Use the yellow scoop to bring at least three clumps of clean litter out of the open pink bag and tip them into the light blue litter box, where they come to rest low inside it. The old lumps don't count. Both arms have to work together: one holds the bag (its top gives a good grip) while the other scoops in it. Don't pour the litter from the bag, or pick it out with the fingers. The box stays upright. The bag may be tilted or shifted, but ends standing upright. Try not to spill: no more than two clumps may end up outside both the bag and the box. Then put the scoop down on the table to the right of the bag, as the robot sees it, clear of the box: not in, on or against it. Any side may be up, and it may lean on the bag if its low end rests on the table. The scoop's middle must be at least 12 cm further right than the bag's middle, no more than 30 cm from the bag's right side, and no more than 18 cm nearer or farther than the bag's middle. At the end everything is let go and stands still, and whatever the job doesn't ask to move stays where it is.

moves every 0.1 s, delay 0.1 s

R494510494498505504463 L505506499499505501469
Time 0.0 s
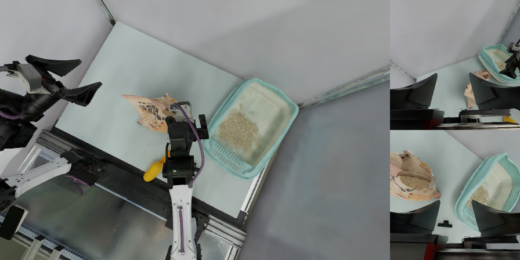C583 R497663275517565574596473501088 L417617306574499568568508427088

R487519489495509509463 L510511497499509502469
R478535480491517516472 L519521495498517504477
R470544473488524520500 L526528493497523506500
R463556467484530523500 L532532490498529507500
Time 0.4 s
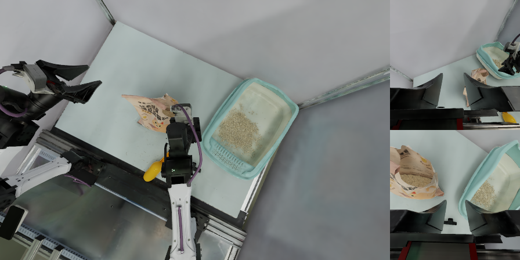C583 R494668272517569570598481495052 L419621306578502562562507422058

R462563463482535525500 L535532486498533506500
R462566460479538523500 L535532482499536506500
R462565458478540522500 L534531480499537505500
R463560459477538518500 L531527479500536503500
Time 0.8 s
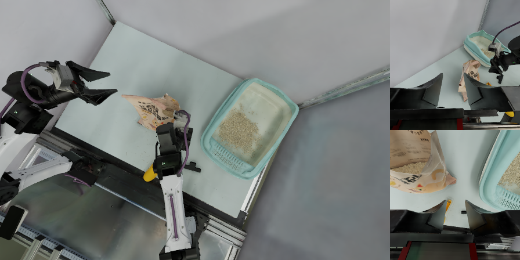C583 R481686262516585551595499470052 L429634305591513539538503408058

R464557459477536515500 L528523478500535502500
R469548463478530513500 L522513480501531500500
R473540466480525510500 L518505482502527499500
R482524475486518507500 L511494485503520498500
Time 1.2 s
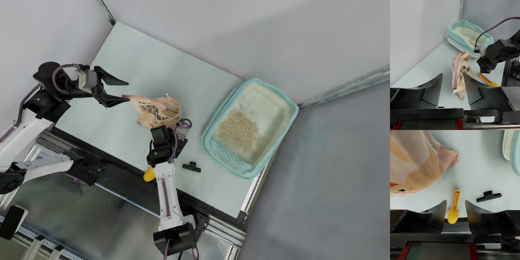C583 R471703252516595526582502443052 L437647301598519510511497401058

R489512483492511504500 L506489488504513497500
R494504488495506502500 L503486490504509497500
R497502491496504501500 L502486493504506497500
R498502491497502500500 L501487494504505498500
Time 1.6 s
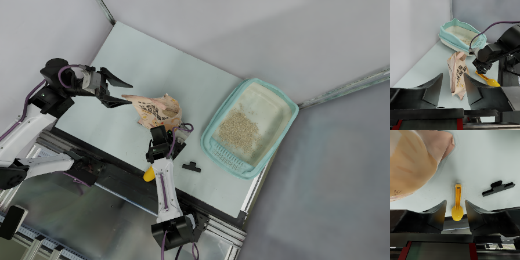C583 R468707249514597518575502434052 L438648299598519500500497400058

R499502491497502500500 L501487495504504498500
R499502492497501500500 L501488496503504498500
R499500494 L501493497502503499500
R500499497 L500497498
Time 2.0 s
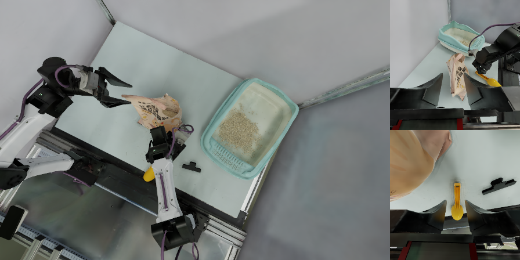C583 R468707247514598516574500433052 L439645298598517497497500400058

hold
hold
hold
R500499502
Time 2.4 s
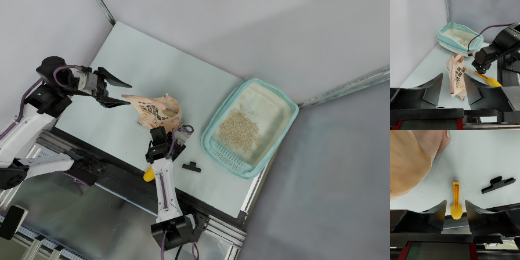C583 R468707246514598514574499433052 L439644297598517496496501400058

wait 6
R500505501 L501506501
R501511501 L502512501
R502521501 L502522501500498500500
R502530500501499500500 L503531501
R502534501 L502538501
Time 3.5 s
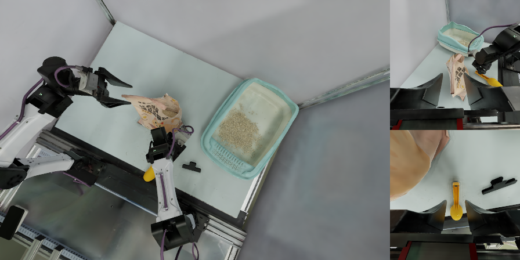C583 R468710246514598514574499433052 L439646298598517496496501400058

R501535504 L502535502
R500531506 L503528502
R500527507 L503526502
R500521506 L502521502
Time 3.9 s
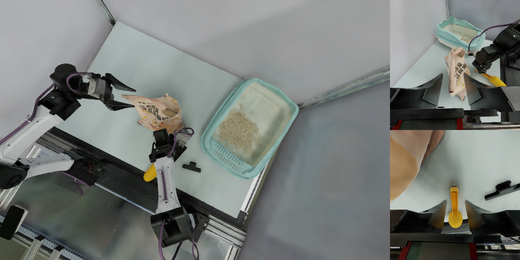C583 R469718245514598514574499433052 L439656298598518496496500400058

R501517505 L502518501
R501513504501499500493 L501514501500498499491
R501510503500499500493 L501512500500498500491
R502508501500499499484 L501511500499498500480
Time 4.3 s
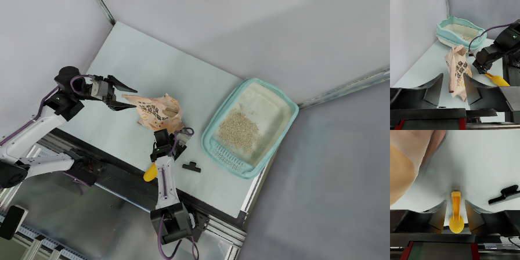C583 R468722246514598515574500433048 L439659298599517496496502400053

R502507500500499499488 L501510500498498501486
R502507501500499499485 L501510500498498501479
R502507500500499499493 L500511499498498501488
R502506500499499499491 L500510499498498501483
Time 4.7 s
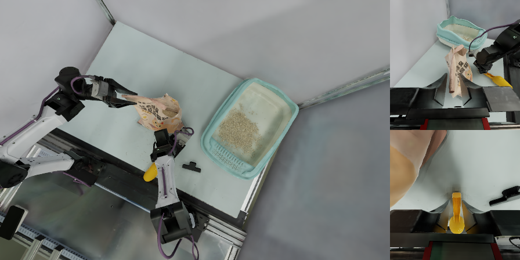C583 R468722247513598516574501433031 L439659298599517497497502400029

R502505499499499499495 L500507500498499501491
R502503500500500500491 L501502500500499500487
R501501501500500500494 L501500499500500500493
R501501501501501500477 L500500499500501500485
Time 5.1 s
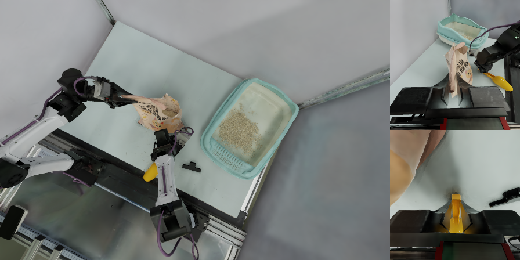C583 R468724246514598515575499434023 L439661298598517499498501400016

R500501501501501500479 L500500499500501500485
R500501501501501500480 L500500499500501500486
R500501501501501500480
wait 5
R498499501500505500490
R495497500500509500490
R490496499500517500490
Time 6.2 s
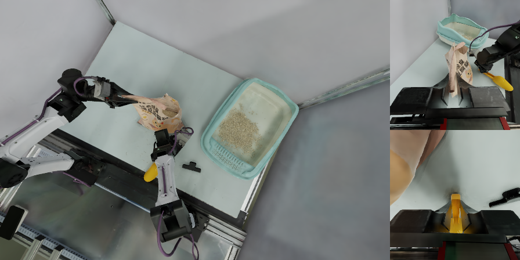C583 R468724246514598515575499434021 L439661298598517499498501400016

R485496499500523500490
R480496498500527501490
R478496498499529501490
R479496496499531501490
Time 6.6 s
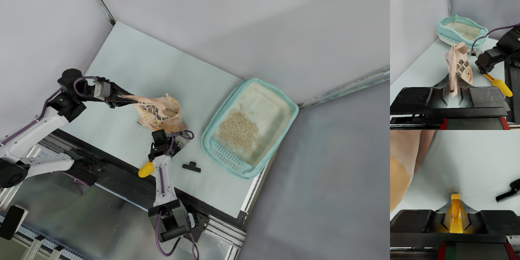C583 R465724246516598514562501421021 L439661298598517499498501400016

R480496496498532500490
R480497494498532500490
R480498494497531500490
R483499493497528500490
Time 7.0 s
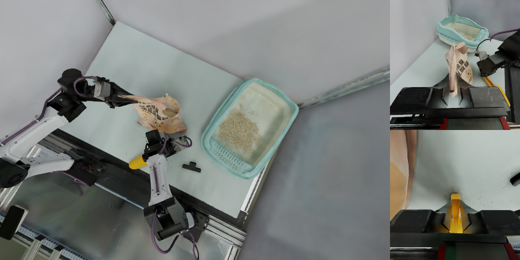C583 R459724246518598510539503408021 L439661298598517499498501400016

R486500494497525500490
R490500493497517500514
R493500493496511500506
R494501493496506500506
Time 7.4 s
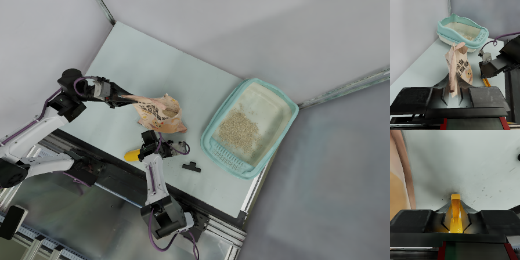C583 R456724246520598508519504402026 L439661298598517499498501400016

R495501492495503500500
R495501493496502500500
R495501493496501500500
R495501493496501500500
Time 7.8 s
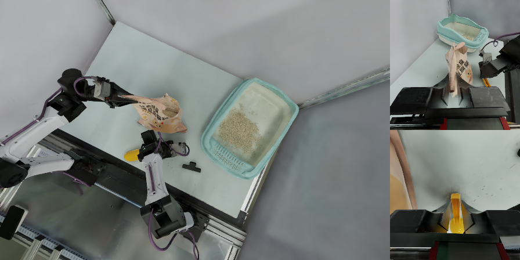C583 R456724246520598507515504401028 L439661298598517498498501400016

R497500493496500500508
R499500494497500500508
R501500495498500500506
R503500495
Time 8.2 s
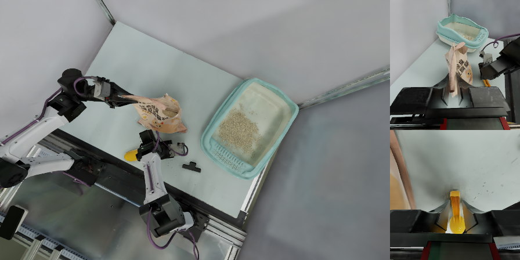C583 R454724246519598505515502401035 L439661298598517498498501400016

R503500496
R503500497
R501499497498499504500
R499498498498499509500
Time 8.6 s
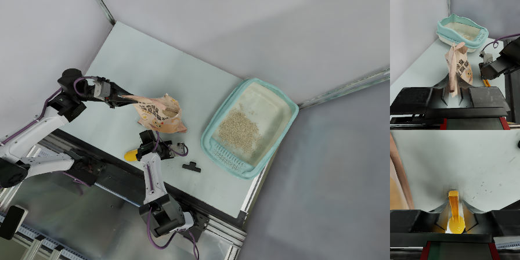C583 R454724245519598503514501401035 L439661298598517498498501400016

R497497499497499518500
R496495500497499526500
R497495502497499531500
R495494502498498534500
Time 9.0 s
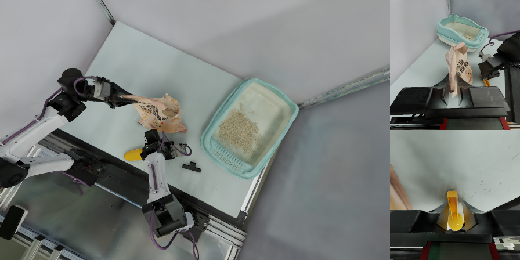C583 R453724243501600497512497401035 L439661298598517498498501400016

R494493504500497535500
R493494504501496535500
R493494504502496531500
R493495506503496527500
